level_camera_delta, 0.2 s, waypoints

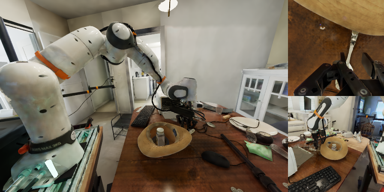R 249 414 541, -4 100 -4, -60 0 80, 37. Camera 458, -2 27 96, 100 8 0

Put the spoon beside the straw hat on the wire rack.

R500514500500499500501
